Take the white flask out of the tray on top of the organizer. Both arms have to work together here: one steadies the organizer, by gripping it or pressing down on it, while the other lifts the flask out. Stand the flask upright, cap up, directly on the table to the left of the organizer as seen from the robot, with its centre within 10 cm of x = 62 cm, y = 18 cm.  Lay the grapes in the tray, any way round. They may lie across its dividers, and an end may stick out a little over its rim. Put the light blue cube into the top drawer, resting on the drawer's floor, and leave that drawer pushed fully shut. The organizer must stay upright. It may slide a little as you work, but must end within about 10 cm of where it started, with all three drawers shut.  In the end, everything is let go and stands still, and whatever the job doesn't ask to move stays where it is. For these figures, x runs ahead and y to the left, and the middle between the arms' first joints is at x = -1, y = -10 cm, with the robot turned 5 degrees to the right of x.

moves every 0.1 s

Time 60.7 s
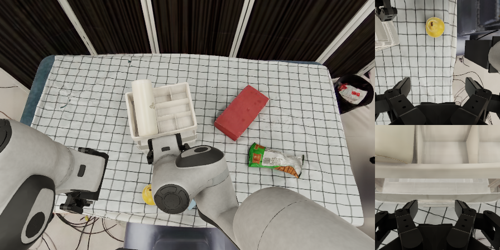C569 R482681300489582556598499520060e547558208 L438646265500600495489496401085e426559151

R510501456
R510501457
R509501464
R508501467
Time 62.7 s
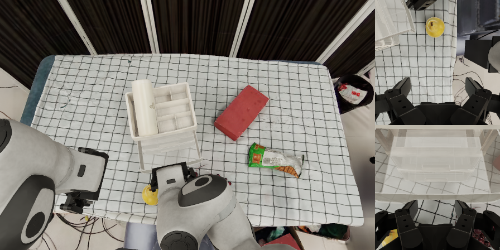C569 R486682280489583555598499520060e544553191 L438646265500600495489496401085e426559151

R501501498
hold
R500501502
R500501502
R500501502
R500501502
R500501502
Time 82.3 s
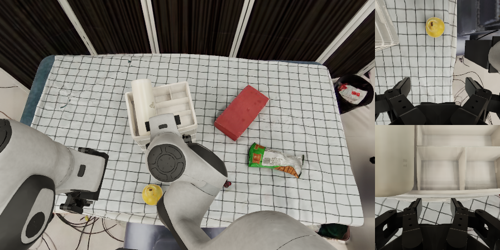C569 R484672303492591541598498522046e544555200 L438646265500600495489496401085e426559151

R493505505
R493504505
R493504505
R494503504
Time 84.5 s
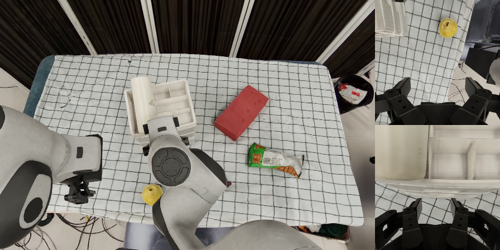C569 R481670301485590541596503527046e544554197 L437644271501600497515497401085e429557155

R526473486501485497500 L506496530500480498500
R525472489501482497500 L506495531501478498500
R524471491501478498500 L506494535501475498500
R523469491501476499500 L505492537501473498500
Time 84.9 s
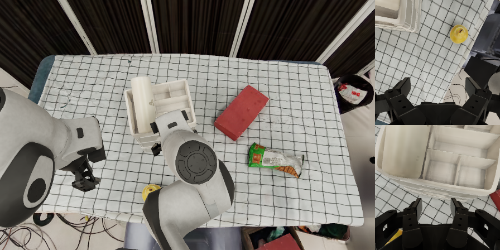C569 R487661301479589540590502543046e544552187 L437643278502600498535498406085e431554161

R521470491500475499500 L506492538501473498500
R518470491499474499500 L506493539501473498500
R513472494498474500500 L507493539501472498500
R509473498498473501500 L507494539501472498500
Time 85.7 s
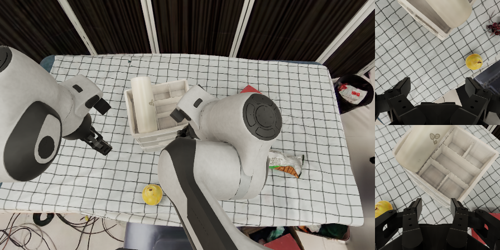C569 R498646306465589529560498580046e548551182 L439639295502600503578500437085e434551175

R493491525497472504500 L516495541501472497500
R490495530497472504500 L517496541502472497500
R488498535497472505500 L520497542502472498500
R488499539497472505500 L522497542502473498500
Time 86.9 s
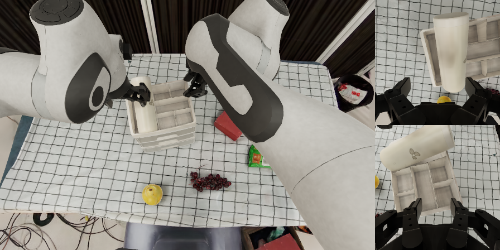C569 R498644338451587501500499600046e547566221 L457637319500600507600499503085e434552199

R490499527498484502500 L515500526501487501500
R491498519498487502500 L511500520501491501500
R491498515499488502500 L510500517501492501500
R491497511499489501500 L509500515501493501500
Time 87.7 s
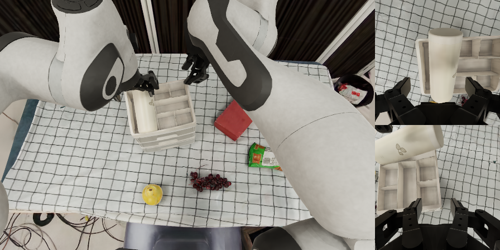C569 R498645349452587495488499599046e547577234 L462637325499600508599499516085e434553205

R492498507498490502500 L508500513500495501500
R492498504498492502500 L506500511500496501500
R492497501499493502500 L505500509
R492497497499494501500 L503500508
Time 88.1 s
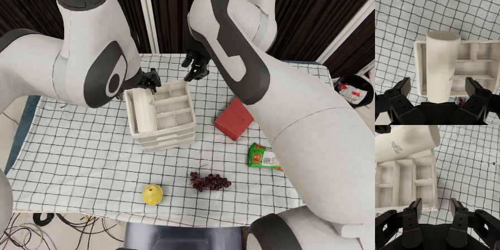C569 R498645352451587493485499599046e547581237 L463637327499600509598499520085e434553207

R492496494499494501500 L503500507
R492495493498494501500 L503499506
R492495493498494501500 L503500505
R493496495499495501500 L502500503
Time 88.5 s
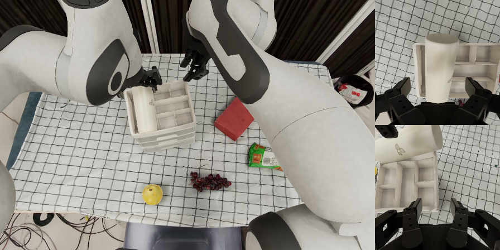C569 R497644351451587491481500598046e547582238 L464637328498600509598500521085e434554208

R496499497499497501500
R498501499
hold
hold
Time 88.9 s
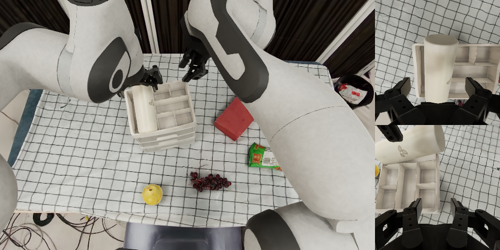C569 R496644350451586489479500598046e546583239 L464637328498600508598500521085e434554209

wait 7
R497503498
R495507498
R491514497 L500506500500502500500
R487522496 L500512502501504500500
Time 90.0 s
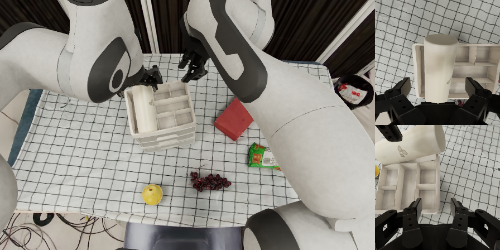C569 R495645350451586489479501598046e546583239 L464638328498600508598500521085e434554209

R485526497 L500522504501506500500
R485526498 L501530506502507500500
R489520500 L502529507502507500500
R491516500 L502528507502506499500
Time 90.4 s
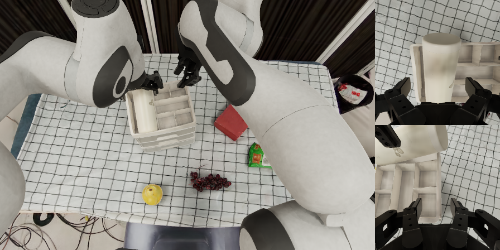C569 R491652349451586487479502598046e545584240 L464643328498600508598501518085e434554210

R493513501 L502525506502504499500
R494512501 L502522506503504499500
R494512501 L501519506503503499500
R495510501 L501515505502503499500
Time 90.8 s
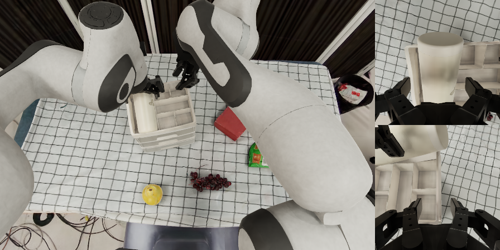C569 R490654349451586487479502598046e545584240 L464649329498600508599501517085e434555212

R495509501 L501513505502503500500
R495509501 L501513506502503500500
R495509501 L501514506502502499500
R494510501 L502515506502502499500
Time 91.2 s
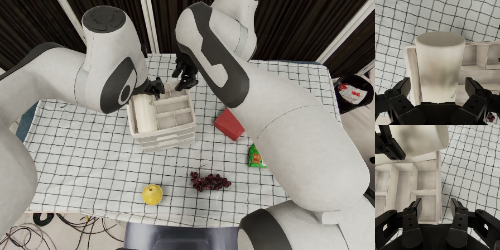C569 R489655348451586487479502598046e544584240 L464651329498600508599501516085e433555213

R495509501 L501514505502502499500
R496508501 L501511505503502499500
R497506501 L501508505503502499500
R497505502 L501506504
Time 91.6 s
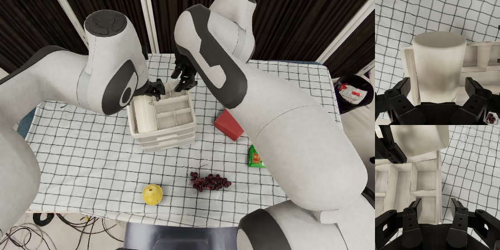C569 R489656348451586487479502598046e544584240 L464653330498600508599501516085e433556214

R498505502 L500505504
R498505502 L500505504
R498504501 L500505503
R498502499 L500504502
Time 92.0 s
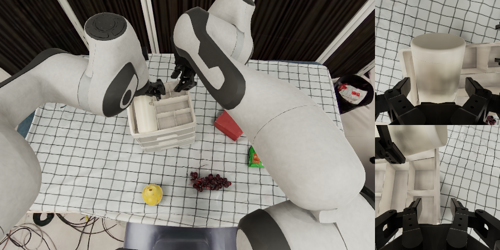C569 R488658349451587489479501598046e544584240 L464654330499599510599500515085e433556214

L500502501
R500498499
R500497499
R501497499
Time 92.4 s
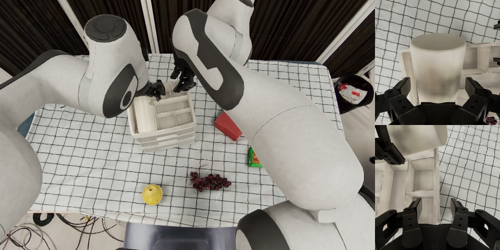C569 R488658349451587489479500598046e544584240 L464654331499599511599500514085e433556214

R501497498
R501498498
R501498498
hold
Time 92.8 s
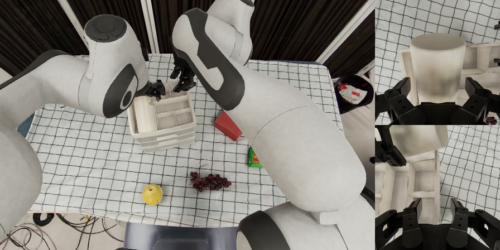C569 R488657349451586489479500598046e544584239 L464654331499599511599500514085e433556214

hold
hold
R501501501500499500460 L500499500499499500460
R501501501500499500460 L500499500499499500460
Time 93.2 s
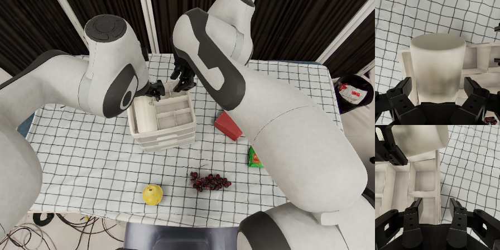C569 R488657349451586489479500598038e544583239 L464654331499599511599500514076e433556214

R500501501500499500460 L500499500499499500460
R500501501500500500467 L500499500499499500460
R500501501500500500476 L500499500499499500460
R500501501500500500485 L500500500499499500460
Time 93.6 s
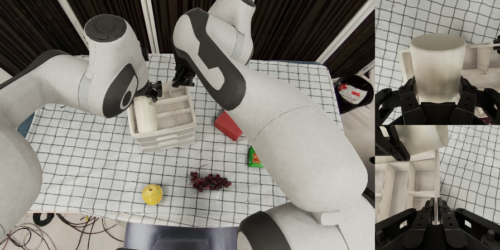C569 R488657349451586490479500598005e544583239 L464654331499599511599500514058e433556214

R500501500500500500494 L500500500499499500460
R500501500500500500495 L500500500499499500460
R500501500500500500495
hold
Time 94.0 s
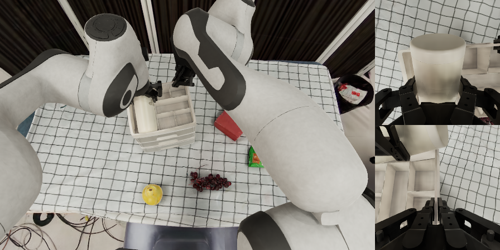C569 R488657349451586490479500598005e544583239 L464654331499599510599500514058e433556214

hold
hold
hold
L500495502
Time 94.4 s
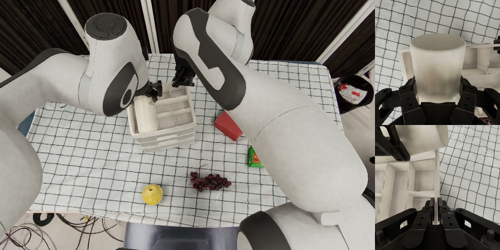C569 R488657349451586490479500598005e544583239 L464654331499600510599500515058e433556215

L499490503
L499480506
L499470508
L501464507
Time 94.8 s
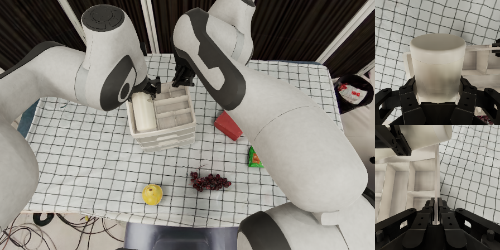C569 R488657349451586490479500598005e544583239 L464651332498600509599500515058e433556215

L502463505
L502467502
L502471499
L502478497
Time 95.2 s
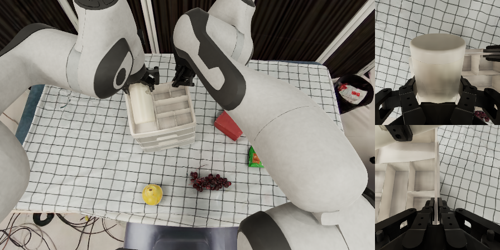C569 R488657349451586490479500598005e544583239 L463643334498600509599501516058e433556215

L503480496
L503482495
L503481495
L503481495
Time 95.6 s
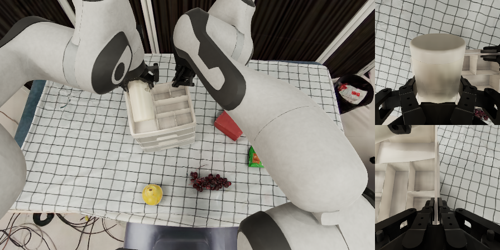C569 R488657349451586490479500598005e544583239 L463640334497600509599501516058e433556215

L502480495501502499490
L502480494501502499490
L502483494501502499490
L503486494501503499490
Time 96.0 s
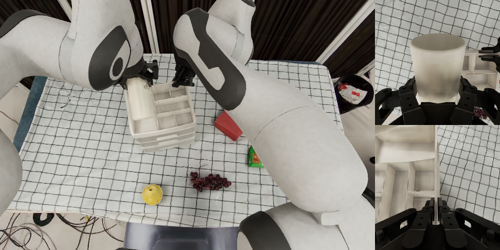C569 R488657349451586490479500598005e544583239 L463637335497600509599501517058e433556214

L503489494501503499490
L503491494501503498490
L502491494501503498490
L502491494501503498490
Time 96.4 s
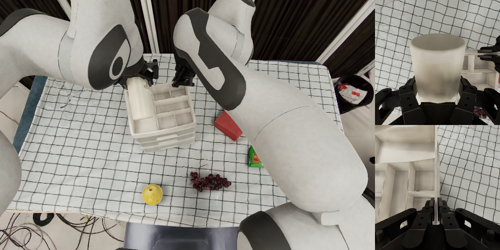C569 R488657349451586490479500598005e544583239 L464636335498600509599501516058e433556214

L502492494
L501494494
L500498495
L499502496
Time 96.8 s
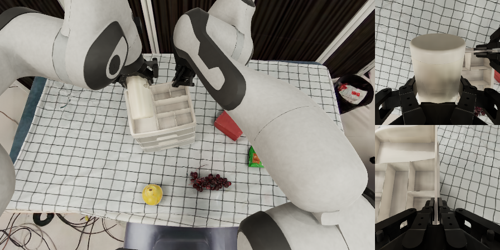C569 R488657349451586490479500598005e544583239 L464633334499599510599500514058e434555212

L499504497
L499504499
L500502501
L501500503
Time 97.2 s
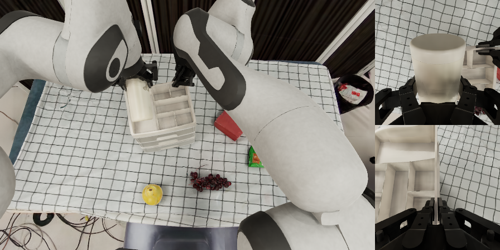C569 R488657349451586490479500598005e544583239 L464635332499600509599500514058e434555212

L501499503
L501499503
L501499503
L501499503
L501499503
L501500502
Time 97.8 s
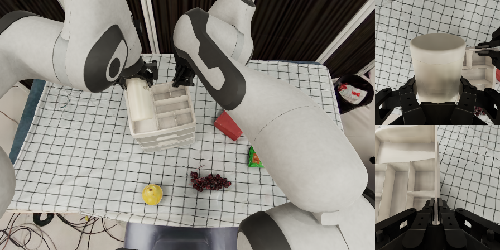C569 R488657349451586490479500598005e544583239 L464634333499600510599500514058e434555212

hold
hold
hold
R500500500500500500540 L489500502503500500490
R500500500500500500540 L477501502506502500490
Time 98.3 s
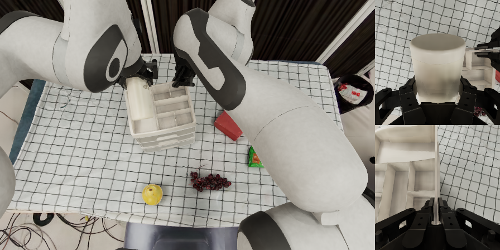C569 R488657349451586490479500598007e544583239 L464634333499599510599499514058e434555212

R500500500500500500540 L462501502509503500490
R499496502500500500540 L451502499510504500490
R499492503500500500537 L449502496510504500490
R502484504501500500529 L448502494511504499490
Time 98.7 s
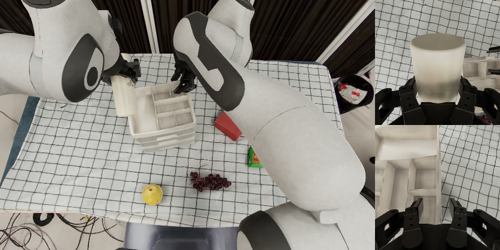C569 R488659348451586489479500598047e544584239 L451634337501598521599497510058e432553207

R506479504500500500520 L450502493511505499490
R509476503500500500511 L453502493511505500490
R517471496499501499500 L453502493511505500490
R523466490 L454502494512505500490
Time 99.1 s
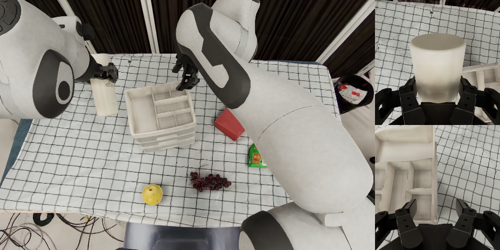C569 R490654350450586491479498598062e545583238 L436635338503595533600494506058e431552201

R525464485498501497500 L456503494512506500490
R525472471498502495500 L458506494512506500490
R524482457498502493500 L461510495513506500490
R523492445497503492500 L464512496514506500490
